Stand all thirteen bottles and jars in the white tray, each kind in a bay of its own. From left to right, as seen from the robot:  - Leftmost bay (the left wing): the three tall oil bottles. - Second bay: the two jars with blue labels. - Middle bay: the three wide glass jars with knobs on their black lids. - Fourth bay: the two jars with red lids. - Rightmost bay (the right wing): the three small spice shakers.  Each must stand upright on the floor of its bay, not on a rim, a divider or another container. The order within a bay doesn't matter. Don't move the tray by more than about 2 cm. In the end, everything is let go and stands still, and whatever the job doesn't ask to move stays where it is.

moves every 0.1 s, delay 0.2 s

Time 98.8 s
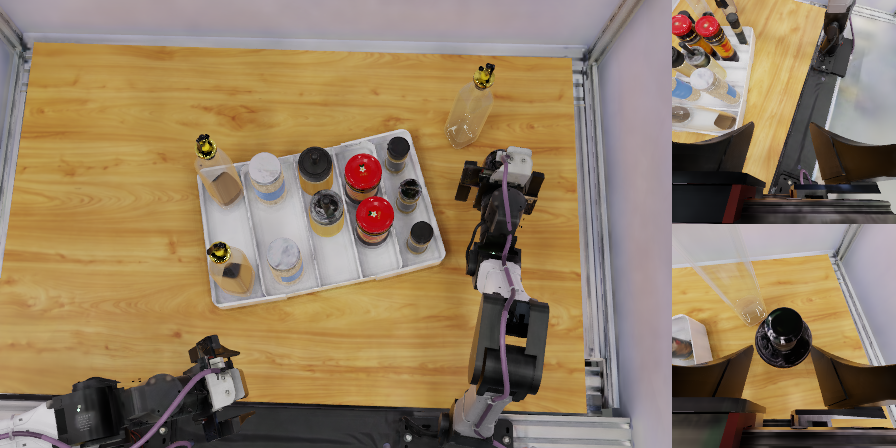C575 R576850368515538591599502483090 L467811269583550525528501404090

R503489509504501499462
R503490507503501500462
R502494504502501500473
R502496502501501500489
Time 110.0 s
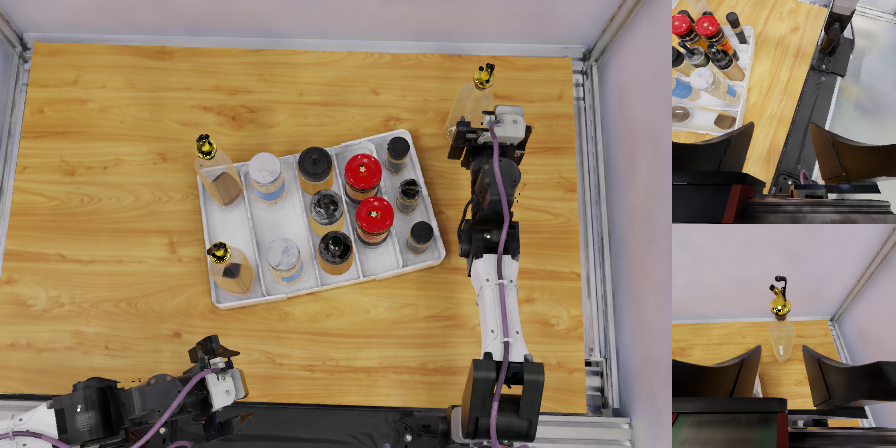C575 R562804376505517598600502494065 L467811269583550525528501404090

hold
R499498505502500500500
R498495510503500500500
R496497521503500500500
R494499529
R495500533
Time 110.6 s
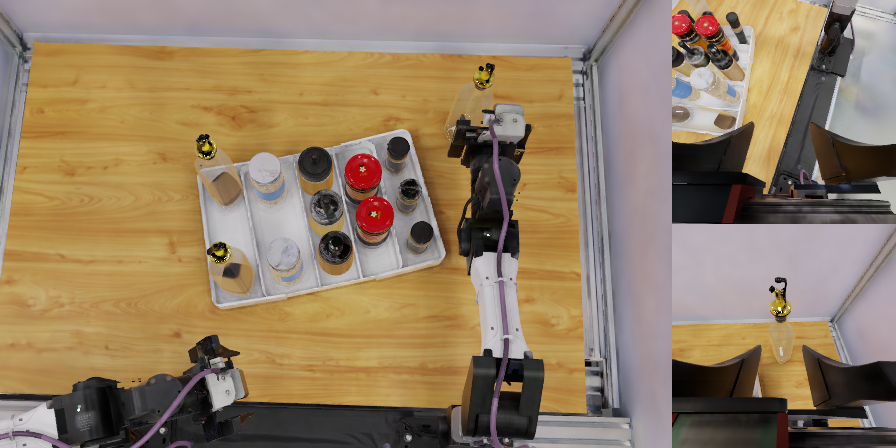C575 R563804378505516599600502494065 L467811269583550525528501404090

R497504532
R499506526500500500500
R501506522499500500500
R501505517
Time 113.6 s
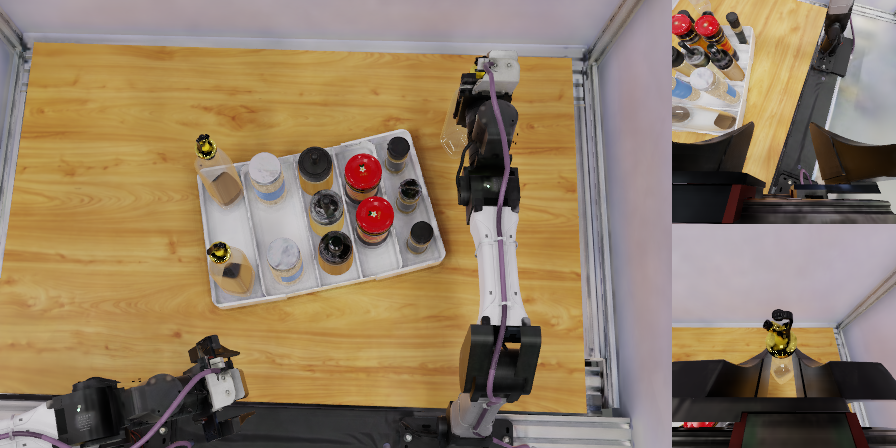C575 R558795390502526597600502498030 L467811269583550525528501404090

R444389428518486501490
R440401428517483502490
R438410428515480502490
R436415430515477503490
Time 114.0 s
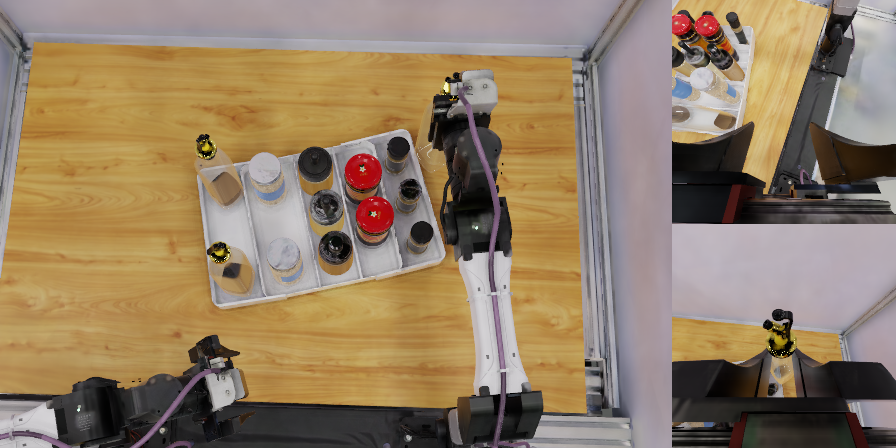C575 R541772372489521597599502511030 L467811269583550525528501404090

R434416431515475504490
R430419435515471504490
R427422438515469505490
R428427446515467506490
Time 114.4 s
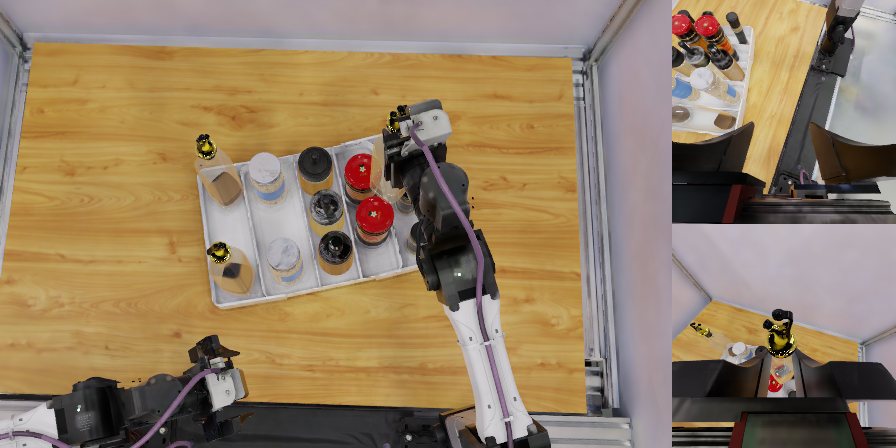C575 R519759354466521592594502534030 L467811269583550525528501404090

R429435455514466506490
R432450471512467505490
R434463481511469504490
R440471489512470505490
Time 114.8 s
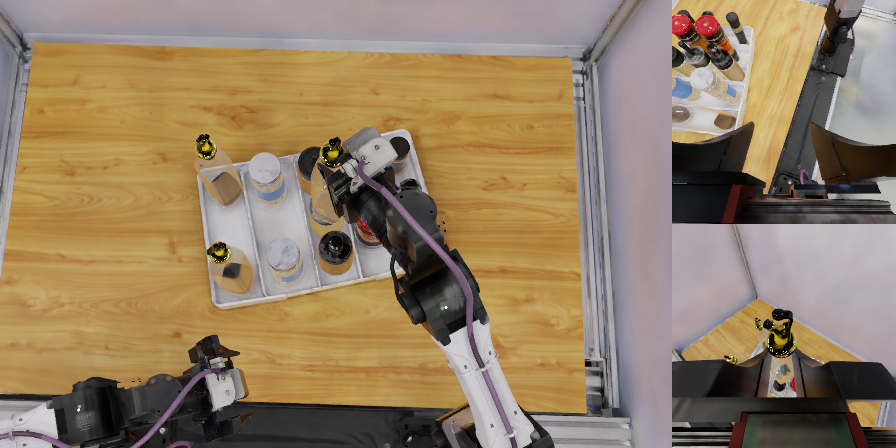C575 R496745339437516576577502564030 L467811269583550525528501404090

R445471494515470507490
R451485500514468507490
R454497504514466507490
R458507503514464508490
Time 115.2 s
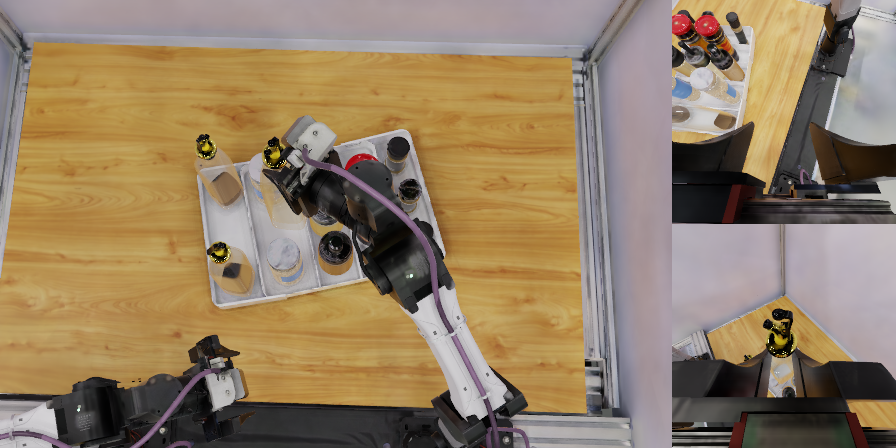C575 R477749339419521555557504582030 L467811269583550525528501404090

R462514502514463508490
R468520499513464508490
R470523496512465508490
R469525488511466509490
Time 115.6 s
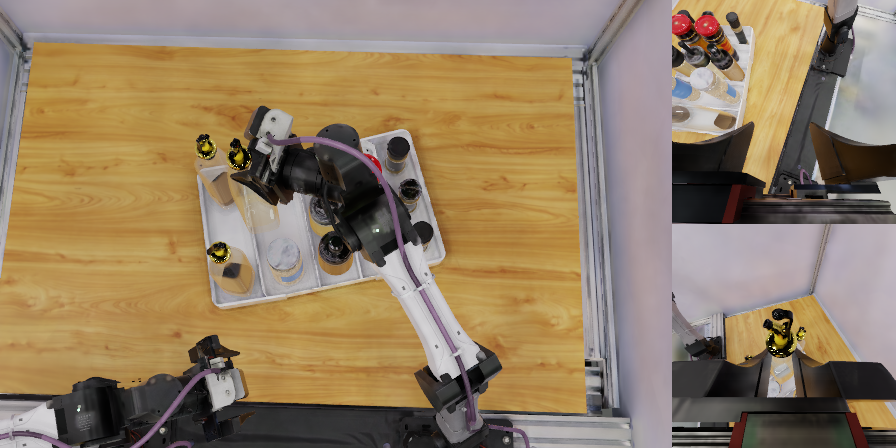C575 R464763342406522527529507595030 L467811269583550525528501404090

R467526482511467509490
R471521481510472509490
R474515481510477509490
R480504483509483509490
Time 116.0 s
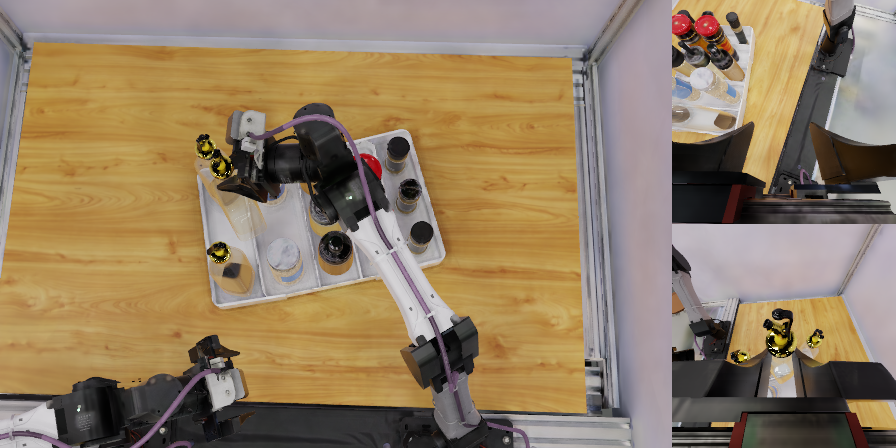C575 R456781343402522502504510599030 L467811269583550525528501404090

R487496486508488508490
R491489489508491508490
R493487491508492508490
R494486492507493508490
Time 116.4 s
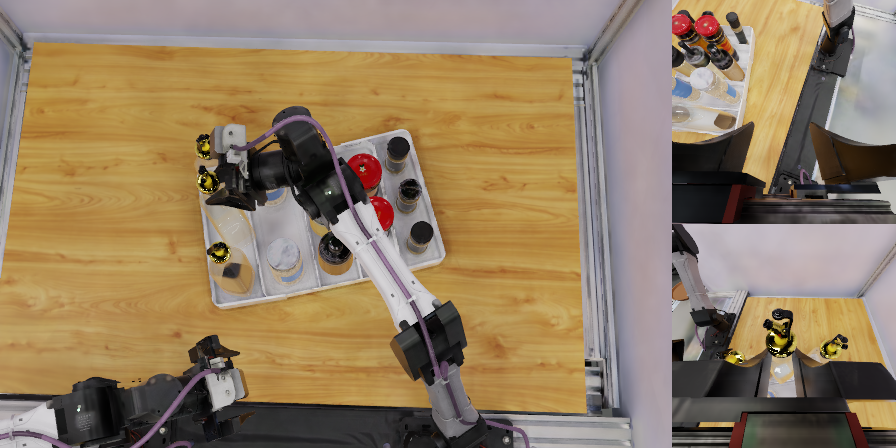C575 R450791341403522490492510599030 L467811269583550525528501404090

R495485491507493507490
R496483491506493507490
R497482491506493507490
R497481491506493507490
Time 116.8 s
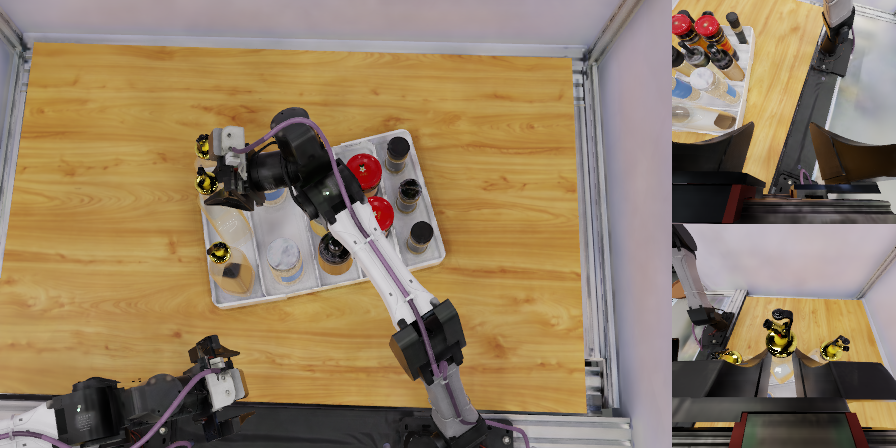C575 R449792341403521490492509599030 L467811269583550525528501404090

R498480491506494507490
R498480491506494507490
R498482493505496506490
R500485495504497504490
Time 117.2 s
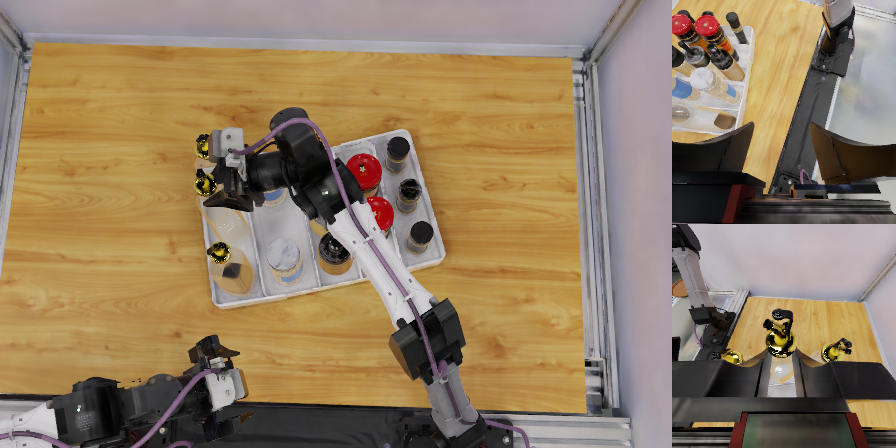C575 R449791340403520487489507599030 L467811269583550525528501404090

R501488496503499503490
R502489498
R502491499
R503491498
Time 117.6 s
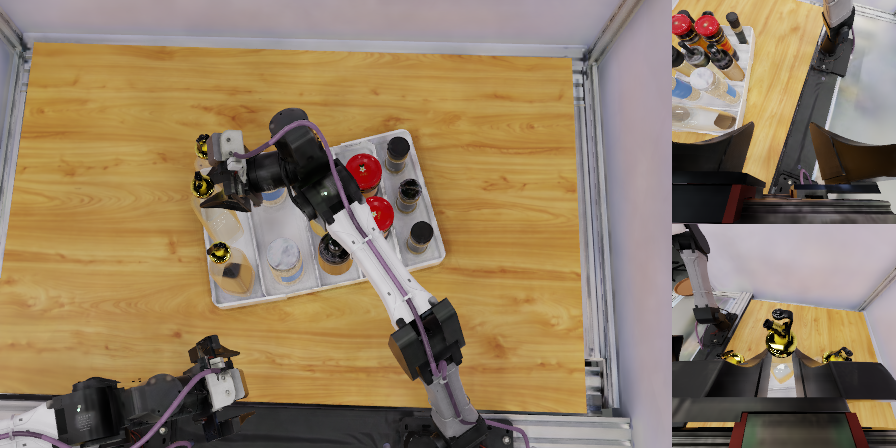C575 R448790339403516484484504599030 L467811269583550525528501404090

R503491498
R502493499
R501497501
R500502502
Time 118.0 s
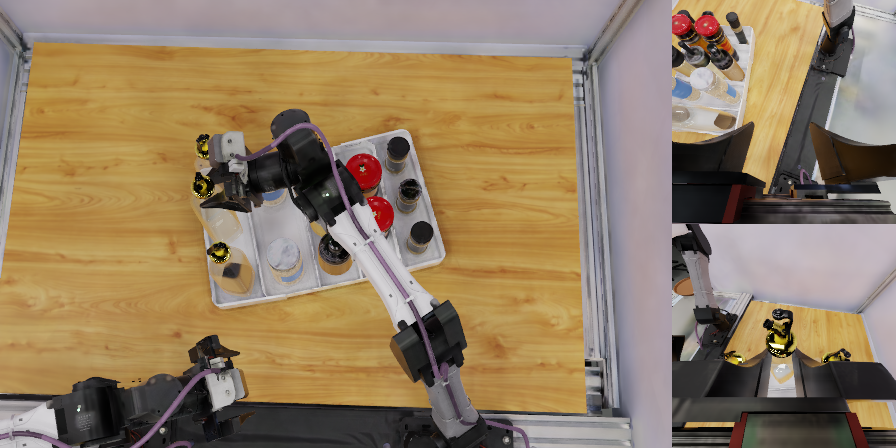C575 R448788339402515484484502599030 L467811269583550525528501404090

R499505503
R499505503
R499505503
R500505503
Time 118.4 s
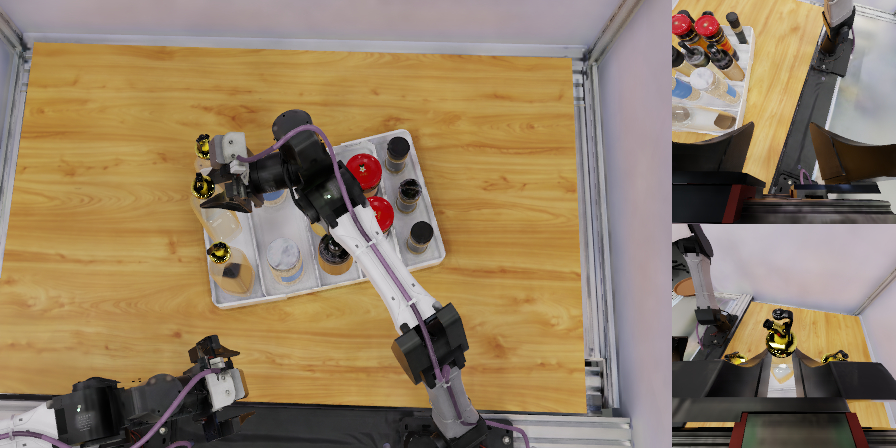C575 R449786338402515484484502599030 L467811269583550525528501404090

R500504503
R500504503
R499504503
R499504502
R499504502
R500504502
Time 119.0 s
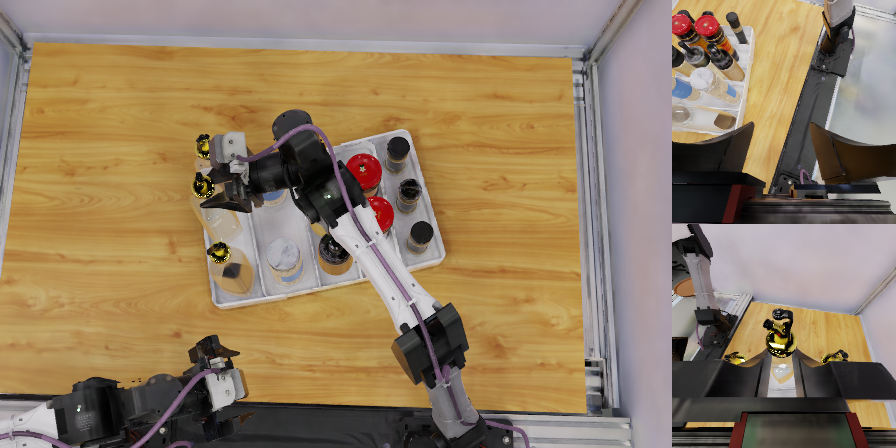C575 R449786338402515485485502599030 L467811269583550525528501404090

R500503501
R499503501
R498506502500500500490
R497508503502500501490
R497520504
R496531505
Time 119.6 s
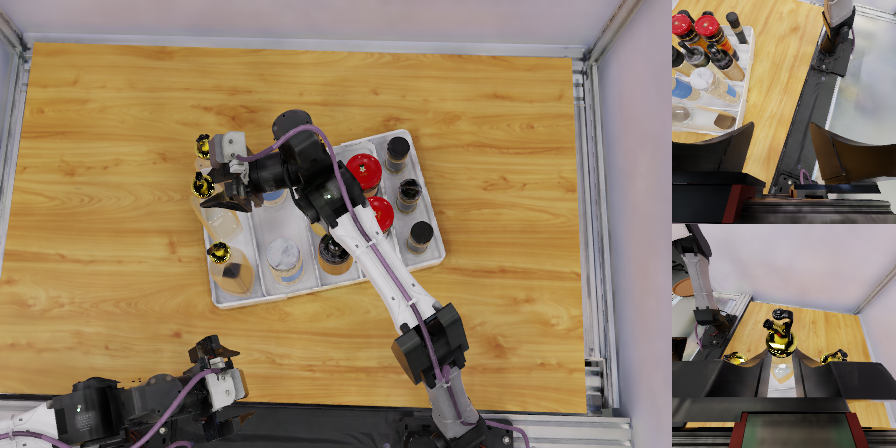C575 R449787339402515485485502599030 L467811269583550525528501404090

R497536504
R498532502
R498526501503500502490
R499522501503500502490
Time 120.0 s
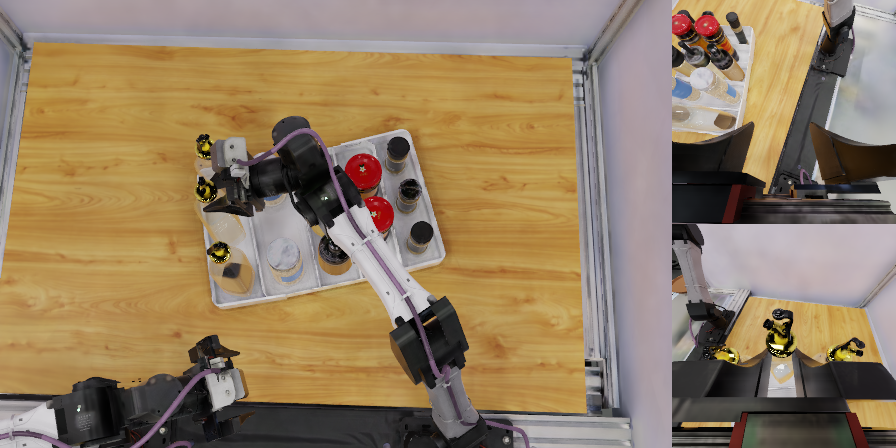C575 R448797339403517485486504599030 L467811269583550525528501404090

R499515500503499502490
R499510500503499502490
R499506500503499502490
R499505500
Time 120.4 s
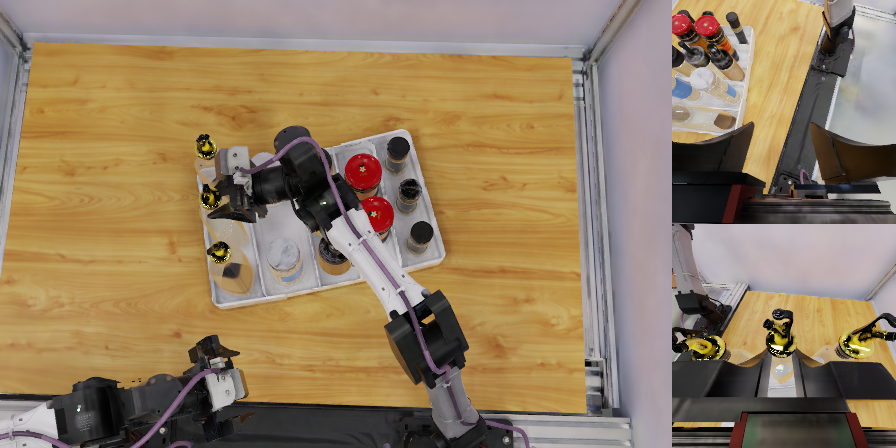C575 R448806339403517485486505599030 L467811269583550525528501404090

R499503499
R499502499
R499502499
R499502499
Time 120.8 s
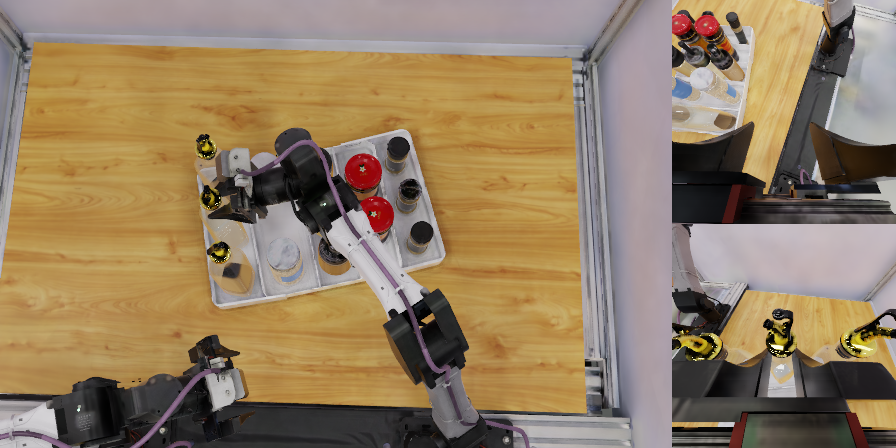C575 R448807340402517486486504599030 L467811269583550525528501404090

R499502499
R499502498
R499501499500499500537
R499500499500499500537
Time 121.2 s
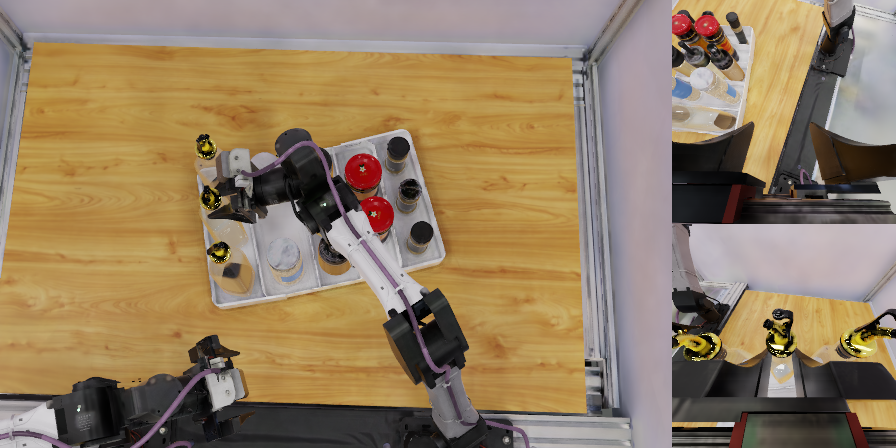C575 R448807340402516486486503599030 L467811269583550525528501404090

R500500498500499500530
R501504497
R501505497497500498500
R502506498497500498500
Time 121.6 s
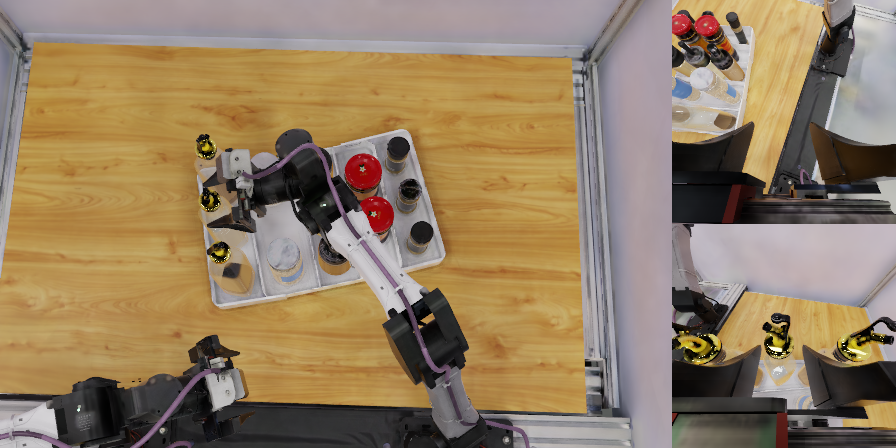C575 R448806340402514485485500599065 L467811269583550525528501404090

R502505498497501498500
R510507497495500497500
R518509497494499496500
R531505498495499497500
R542499500496499498500
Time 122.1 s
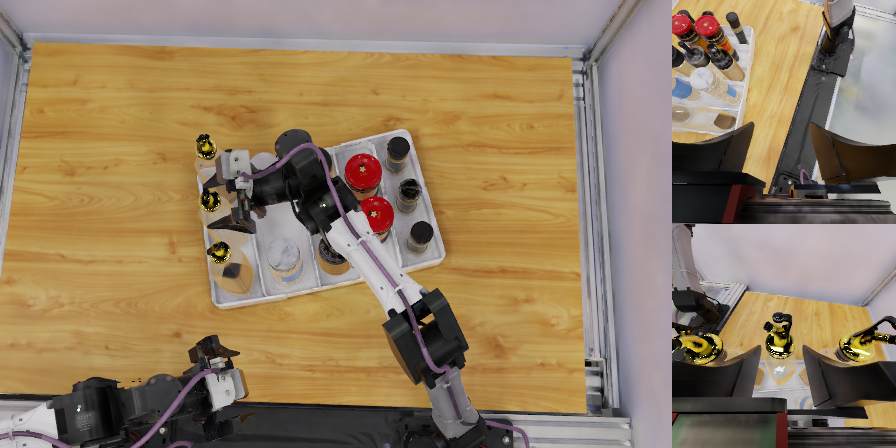C575 R448807339402515484484502599065 L467811269583550525528501404090

R549491506499501499500
R550484510501502501500
R545489510501508498500
R541496509499514496500
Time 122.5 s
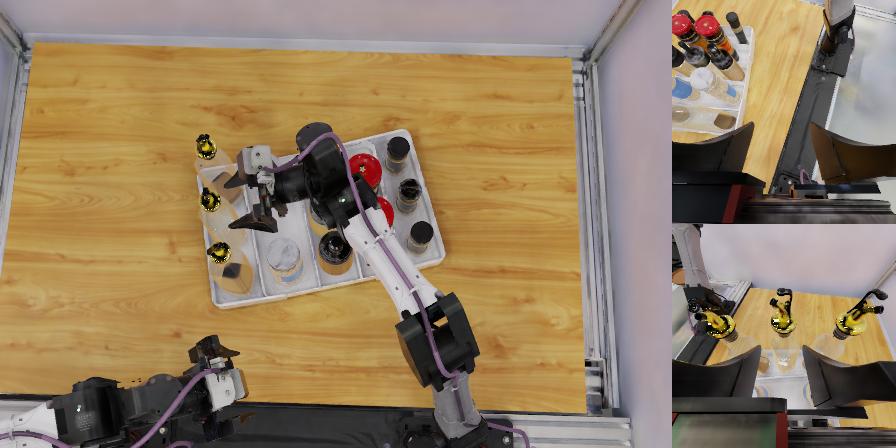C575 R458805340403516484485504599065 L467812269583550525528501404090

R547501498494523491500
R555502491491531487500
R566497480490540485514
R572491473491546484514
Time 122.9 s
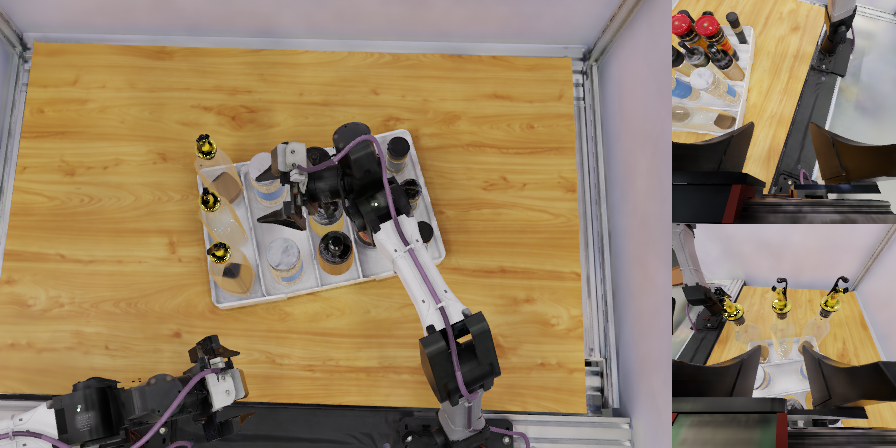C575 R471801340402519496497505600065 L467812269583550525528501404090

R568493463492549485520
R563498457492551487510
R556507455493548491508
R551513453493545495500
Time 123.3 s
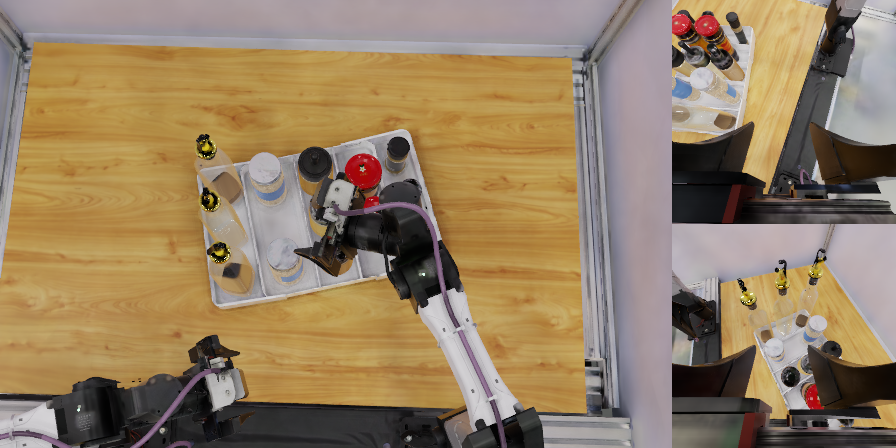C575 R491793326410530532534504594085 L467812269583550525528501404090

R547518460495538497500
R543520465496533499500
R533523474497523498500
R523525480497516497500
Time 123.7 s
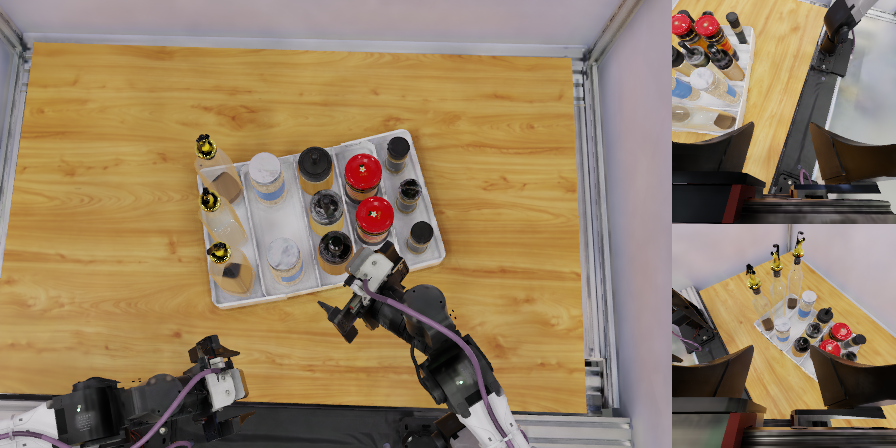C575 R503789304425530559562502578089 L467812269583550525528501404090

R516523491497512496500
R511523499496510496500
R508520506496509496500
R507515509497508497500
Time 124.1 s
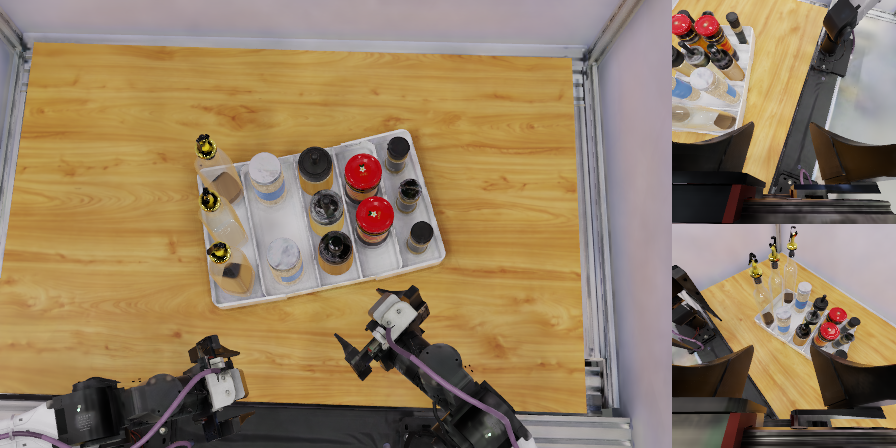C575 R509791293430528566568501573089 L467812269583550525528501404090

R504511510498507497500
R503511510498507498500
R502510510498506498500
R502510510498506498500
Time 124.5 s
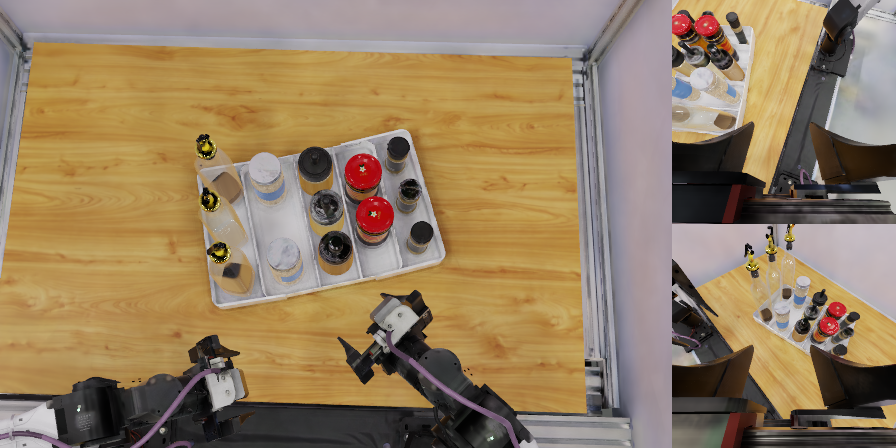C575 R510792292432529567570501571089 L467812269583550525528501404090

R501508509498505499500
R499506507499503499500
R499502505
R498498502
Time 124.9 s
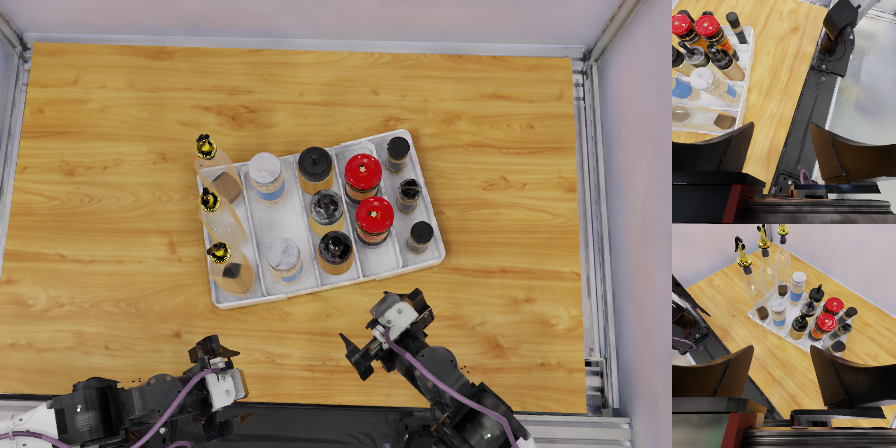C575 R511795294435532569573501568089 L467812269583550525528501404090

R498495501
R499495500
R499497500
R500498499
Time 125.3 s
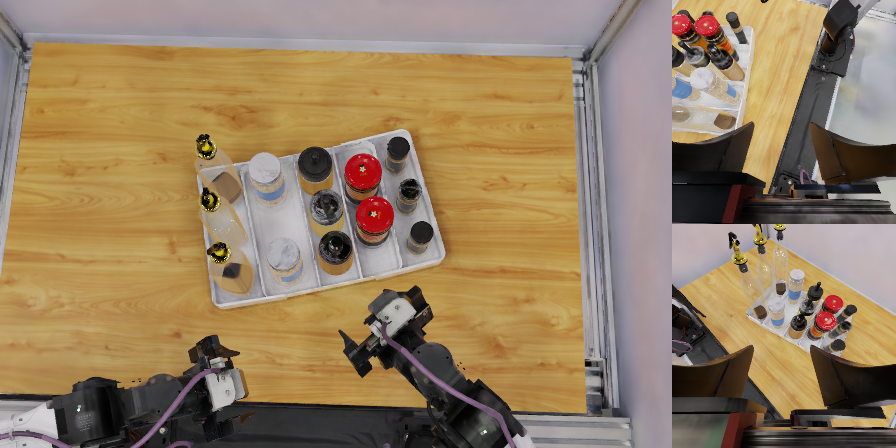C575 R511796295436533570574501567089 L467812269583550525528501404090

R499498499
hold
hold
hold
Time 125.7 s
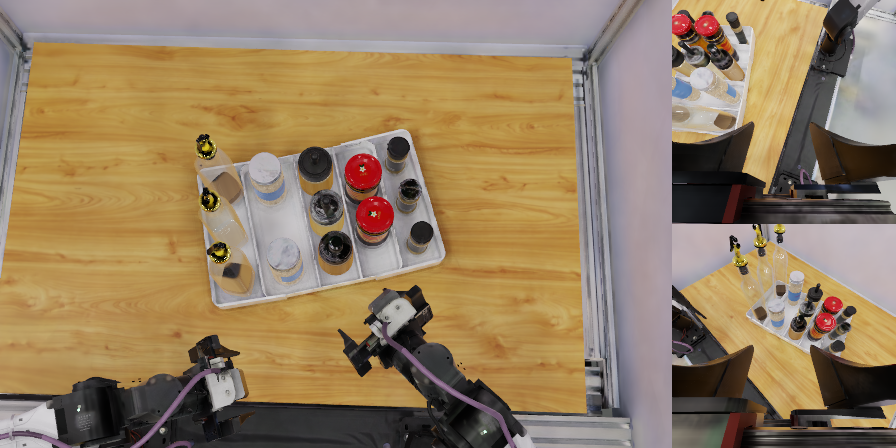C575 R511795295436532570574501567089 L467812269583550525528501404090

hold
hold
hold
hold
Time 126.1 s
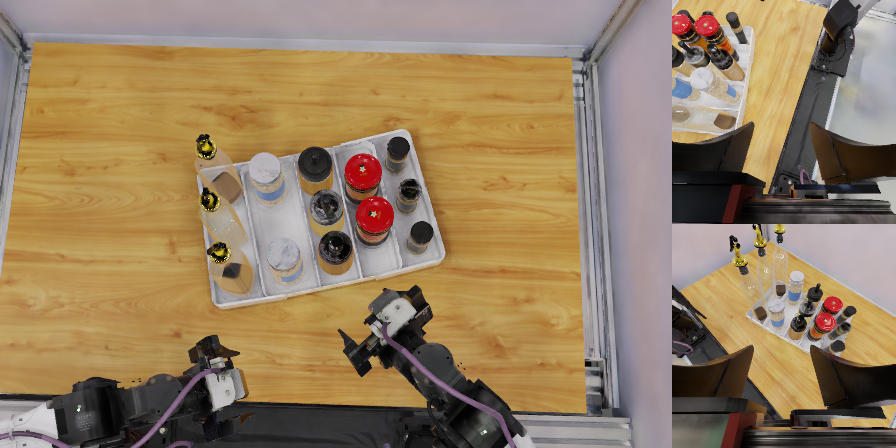C575 R511795295436532570574501567089 L467812269583550525528501404090

hold
hold
hold
hold
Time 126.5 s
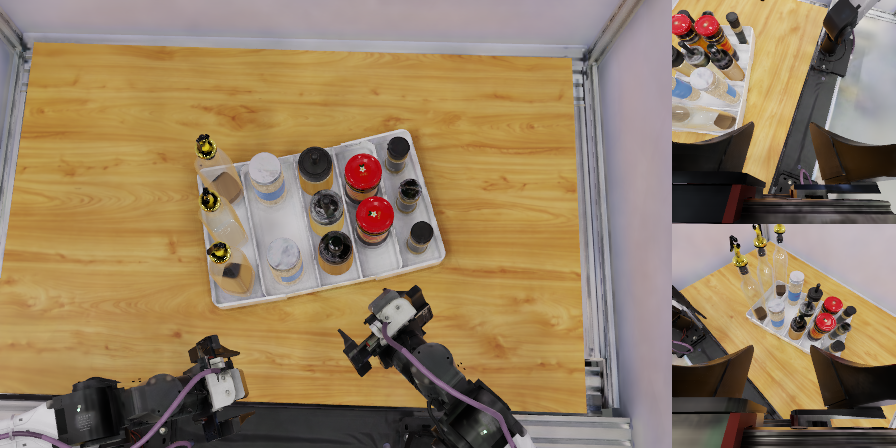C575 R511795295436532570574501567089 L467812269583550525528501404090

hold
hold
hold
hold
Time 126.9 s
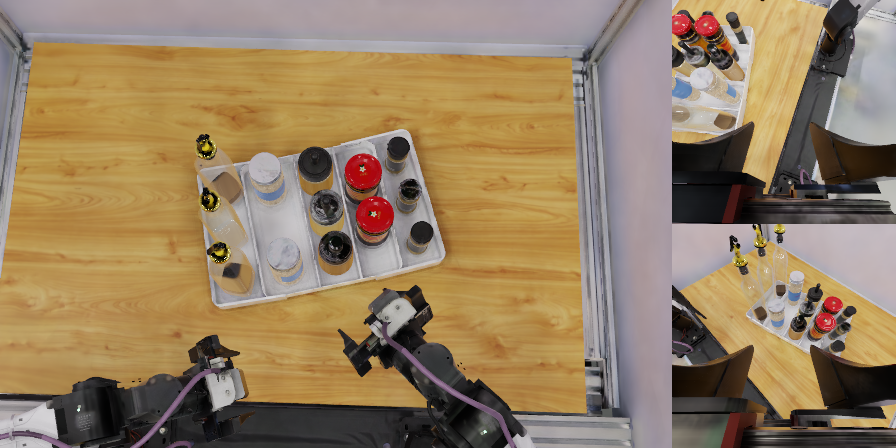C575 R511795295436532570574501567089 L467812269583550525528501404090

done
